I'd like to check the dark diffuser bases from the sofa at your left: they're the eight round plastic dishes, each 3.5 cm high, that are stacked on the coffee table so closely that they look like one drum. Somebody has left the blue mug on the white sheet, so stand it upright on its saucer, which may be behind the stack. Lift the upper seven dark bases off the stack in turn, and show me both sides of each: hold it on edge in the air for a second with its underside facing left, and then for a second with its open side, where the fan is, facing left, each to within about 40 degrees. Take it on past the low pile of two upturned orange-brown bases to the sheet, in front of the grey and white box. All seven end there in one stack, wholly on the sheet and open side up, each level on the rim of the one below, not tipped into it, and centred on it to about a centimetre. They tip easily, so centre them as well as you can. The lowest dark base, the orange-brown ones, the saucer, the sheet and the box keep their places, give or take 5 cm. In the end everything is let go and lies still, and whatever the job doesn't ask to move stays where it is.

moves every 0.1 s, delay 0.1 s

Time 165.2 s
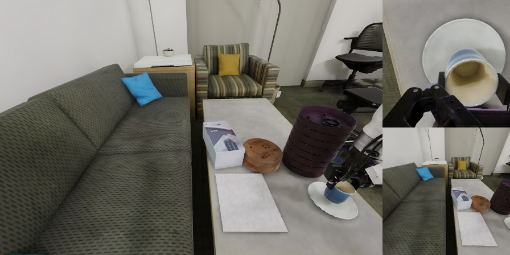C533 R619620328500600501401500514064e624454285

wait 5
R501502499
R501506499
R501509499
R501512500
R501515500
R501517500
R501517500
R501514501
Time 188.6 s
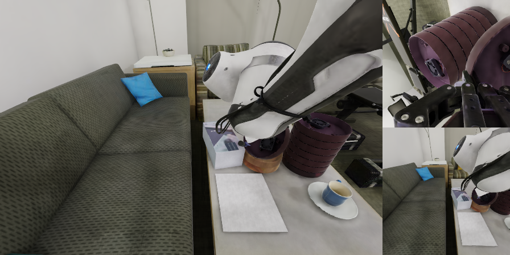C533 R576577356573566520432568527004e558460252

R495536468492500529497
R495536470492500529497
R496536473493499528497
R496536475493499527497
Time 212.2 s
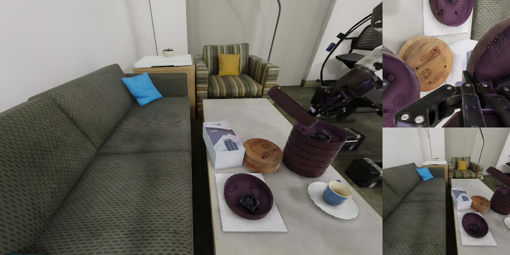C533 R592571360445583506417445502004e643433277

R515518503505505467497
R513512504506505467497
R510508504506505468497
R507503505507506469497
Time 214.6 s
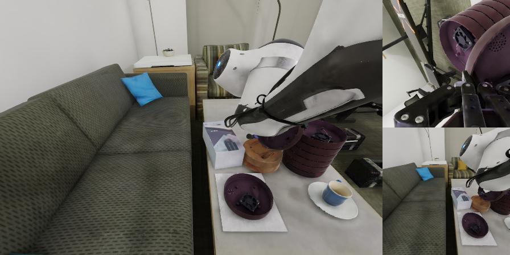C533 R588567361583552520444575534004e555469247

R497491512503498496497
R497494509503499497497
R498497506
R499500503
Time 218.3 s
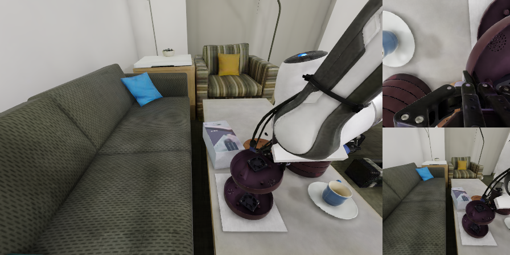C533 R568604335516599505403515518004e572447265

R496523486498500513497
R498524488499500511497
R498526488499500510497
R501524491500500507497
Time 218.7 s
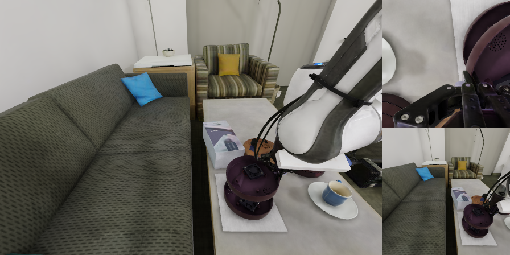C533 R565609332503600502402503517004e580449271

R504524494500500506497
R503523497501500505497
R502523499501500505497
R503522500501501504497
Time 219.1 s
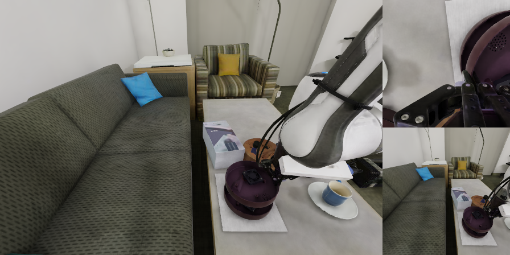C533 R564613330498600500401498517004e585451275

R504522500501501504497
R504521500502501503497
R504521499502500503497
R504520499502500503497
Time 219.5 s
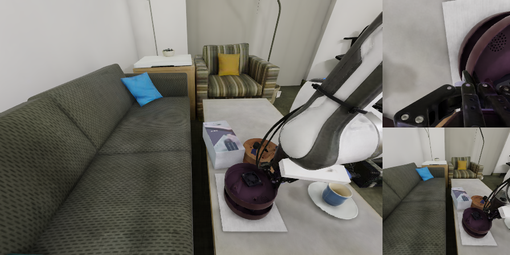C533 R564616330495600499402496517004e587454277

R504517499
R505514500
R505512500
R505510500
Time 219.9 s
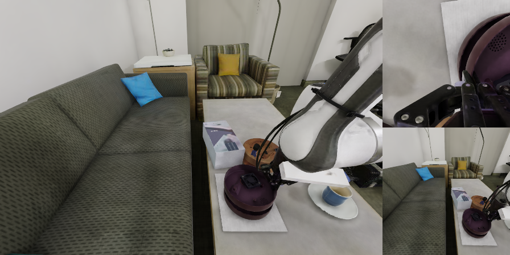C533 R564618330494600499402494517004e589456277

R505509499
R503507499
R502504500
hold
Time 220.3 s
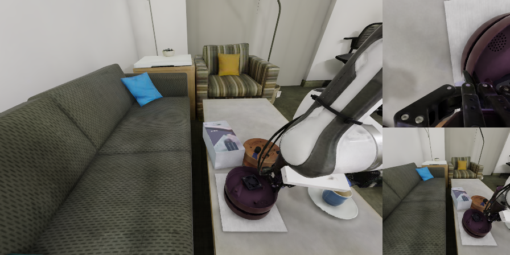C533 R565621329493600501402493517004e589458278

R499498501
R499498501
R500498500
R501498499
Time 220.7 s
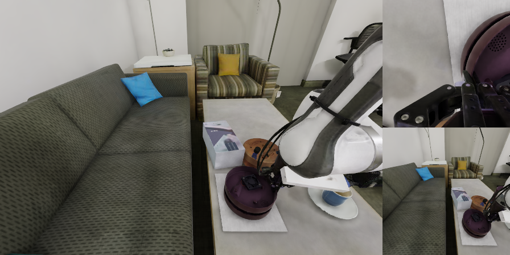C533 R565621330493600501402493517004e589459278

R501499498
R501499498
R501499498
R501499498
R501499498
R501502498
R501505498
R501505498
R501508499
R500510499
R500510500
R499508502
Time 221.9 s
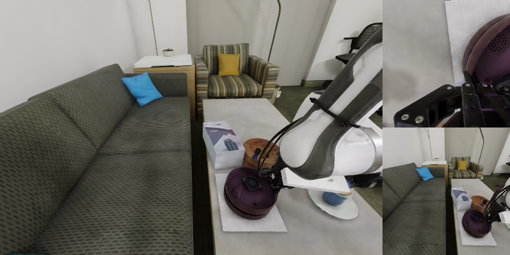C533 R565622329494600501402494517004e589459278

R498506503
R498505504
R498505504
R498505503
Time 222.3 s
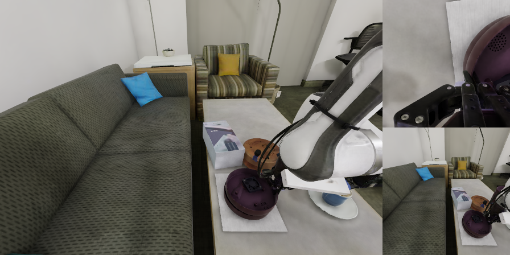C533 R565623329494600501402494517004e589460278

R498505503
R499504502
R499502501
hold
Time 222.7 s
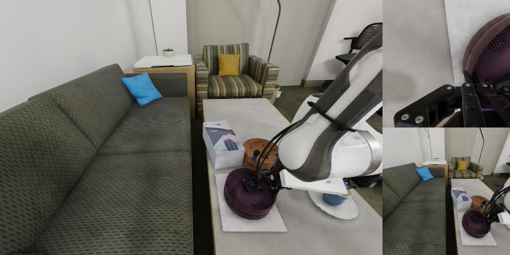C533 R565624330493600501402493517004e589461278

hold
hold
hold
R501500499499500500515
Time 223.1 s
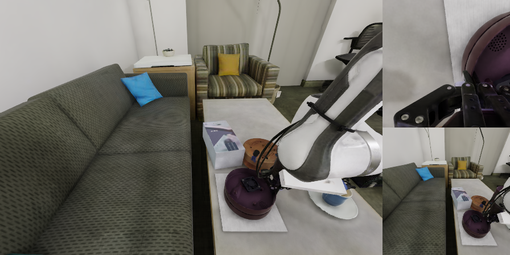C533 R565624330493600501402493517004e589461278

R501500499499500500515
R501500499499500500513
hold
hold
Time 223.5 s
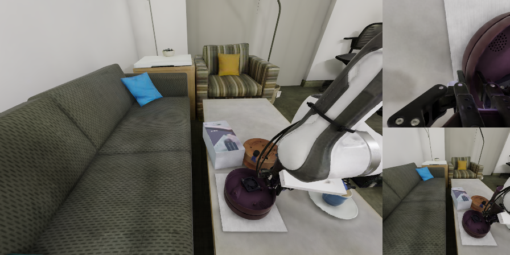C533 R565624330493600501402493518018e589461278

hold
hold
hold
hold
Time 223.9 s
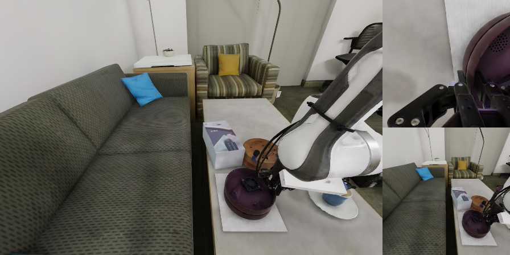C533 R565624329493600500402493518018e589461278

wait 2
R500487500
R500476500
R500462500
R502451497
R511446497
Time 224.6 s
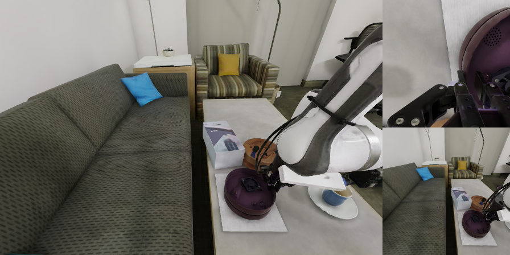C533 R564619332492600502402492518018e590457278

R519446499
R529449501499498498500
R535453503499498498500
R538457504499497498500
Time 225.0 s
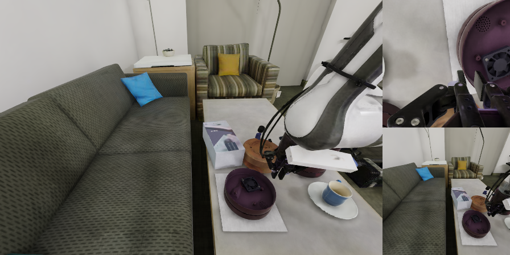C533 R568606335492600502402492517018e593446278

R538460505499497498500
R539463507499497498500
R539464508499497498500
R539467509499497499500
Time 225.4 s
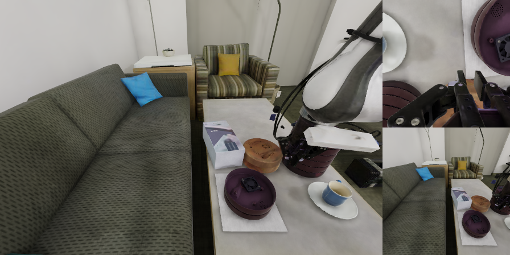C533 R579597340492600501401492515018e600438278

R539468509499497499500
R539470510499497499500
R539472511499497499500
R539474512499497498500
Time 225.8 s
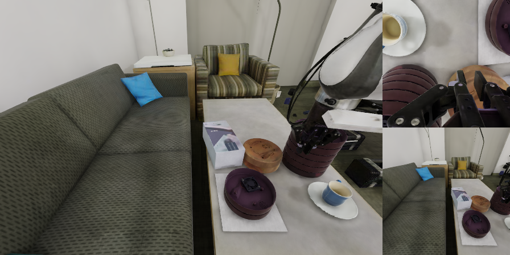C533 R590590346492600501401492512018e607433278

R539476513500497498500
R539479515500496498500
R538481517500496499500
R539483519500497499500
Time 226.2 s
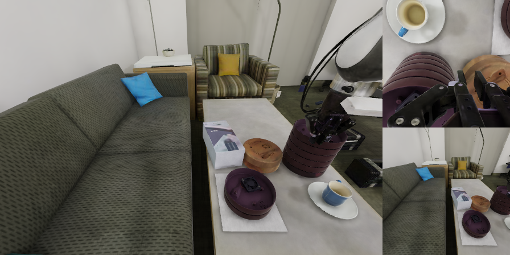C533 R602585351493600500401493509018e613430278

R539485520500497499500
R539487521500497499500
R539489522500497499500
R539492523500497499500
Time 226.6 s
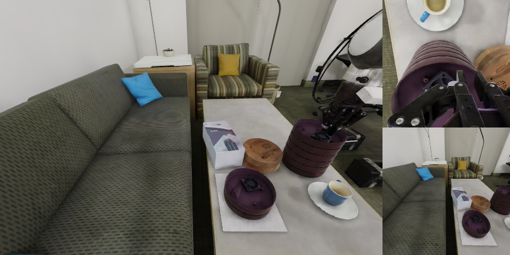C533 R614581357492600500401492507018e619430278

R539495523500497499500
R539500524500497499500
R539505525500497498500
R527507519500497498500
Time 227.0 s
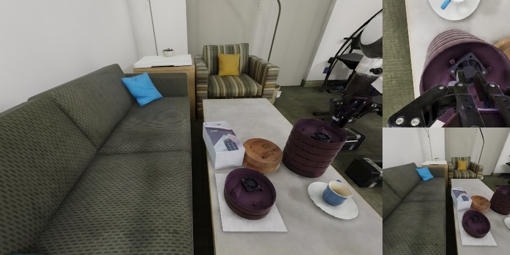C533 R626578363492600500400492504018e625431279

R524509519500497498500
R520510518
R520510517
R516508514
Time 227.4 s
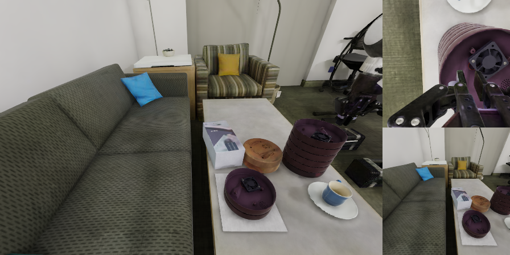C533 R633580367492600500400492503018e629435281

R514510512
R512510511500498498500
R510510510
R510510510
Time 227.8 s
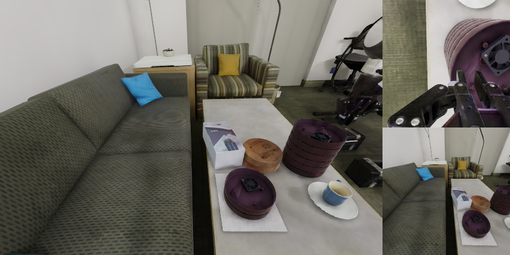C533 R637582370492600500400492502018e630438282

R509509509
R509509508
R509509508
R508508507
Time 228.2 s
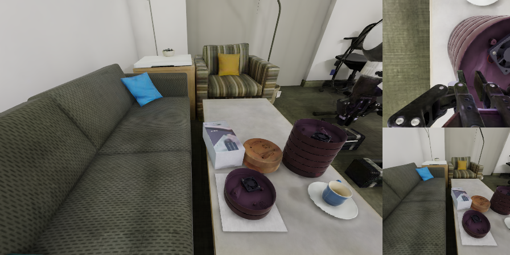C533 R639583371492600500400492501018e632441282

R506506506
R504504505
R502503504
R501502503
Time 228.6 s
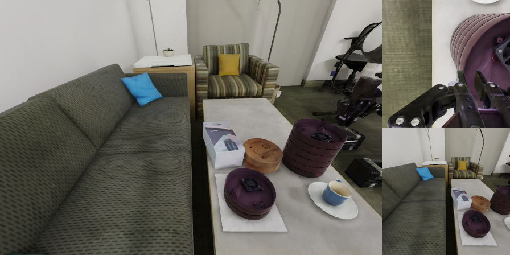C533 R640584372492600500400492501018e632442283

R501502502
R500502501
hold
hold
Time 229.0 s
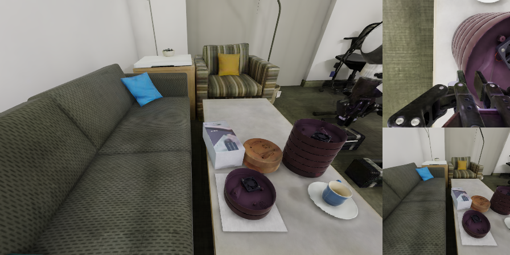C533 R640585372493600500400493500018e632443283

hold
hold
hold
hold
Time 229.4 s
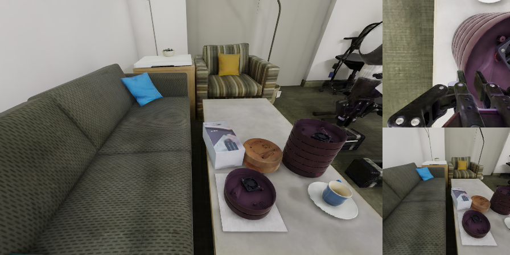C533 R640585373494600500400494500018e631443283

hold
hold
R500506500
R500512501
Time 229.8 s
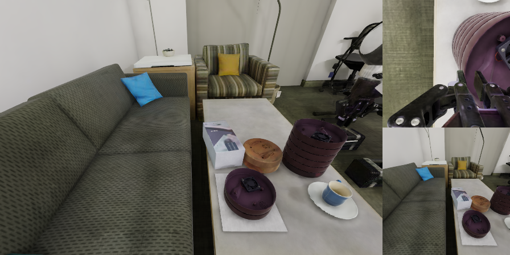C533 R640585372494600500400494501018e631444283

R500516501
R500514502
R500513503
R500511504
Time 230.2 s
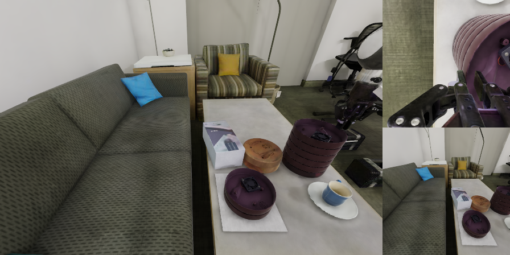C533 R640589372494600499400494501018e631446284

R500511504
R500511504
R500512504
R500511504
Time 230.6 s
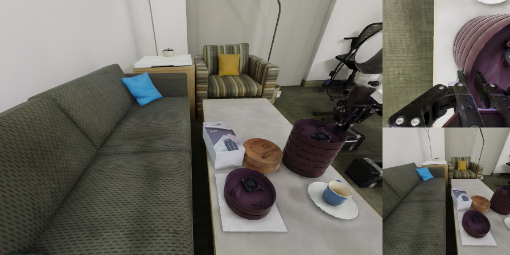C533 R640592372494600498400494501018e631449284

R500508504
R500505504
R500502504
R500501504
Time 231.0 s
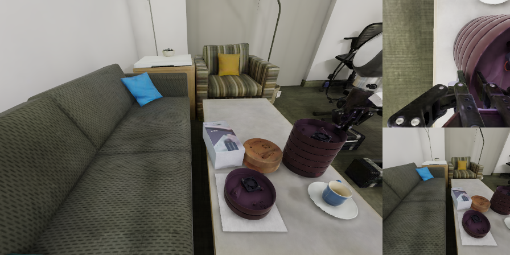C533 R640593372494600498400494501018e631450285

R500501504
R500502503
R500502502
hold
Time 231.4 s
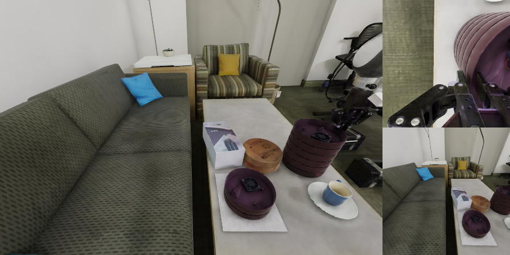C533 R640593373494600499400494501018e631451285

hold
hold
hold
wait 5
R500499499500499501482
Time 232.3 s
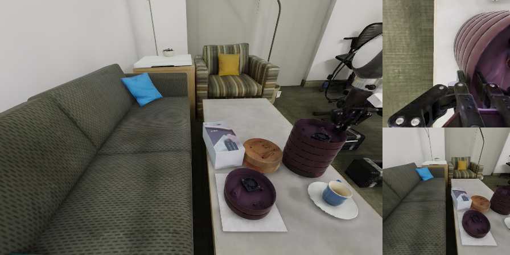C533 R640594373494600500400494501018e631451285

R500499499500499501482
R500499499500499501485
R501499499500499501495
hold
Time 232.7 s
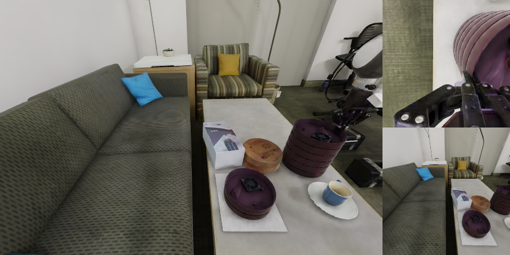C533 R640594373493600500400493501004e632451285

hold
hold
hold
hold
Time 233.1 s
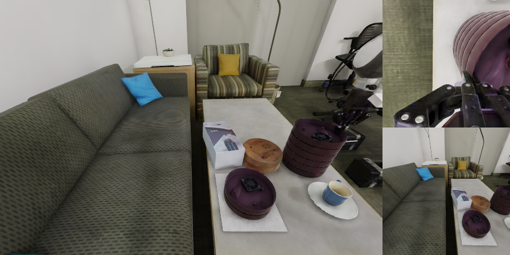C533 R640594373493600500400493500004e632451285

hold
hold
R498487498499500502497
R495475498499500504497
R488463495498500510497
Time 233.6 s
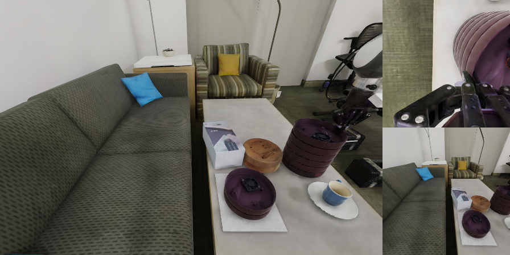C533 R640593374492600501400492500004e633449284

R481453490496500515497
R474450485495501520497
R470450481495501523497
R466453479495500525497
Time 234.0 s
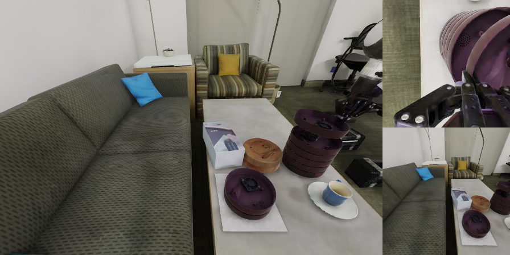C533 R635581374477597499403477500004e639444282

R463457477494500526497
R460460477494500526497
R459462478494500527497
R457463478495500527497
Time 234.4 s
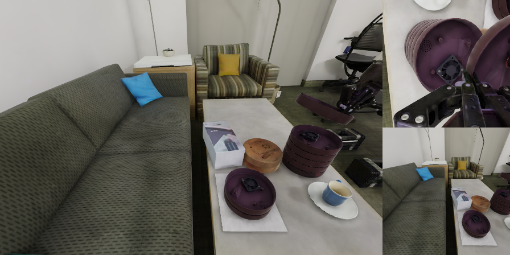C533 R626570369452588495412452501004e647439279

R457464479495500526497
R457465479495500526497
R457466479495500525497
R457468479495500525497
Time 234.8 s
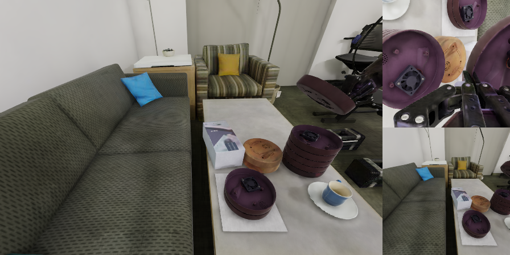C533 R614560365431572492428431503004e653438276

R456470479494501525497
R458474481495501522497
R463479484495501520497
R468483486496501516497
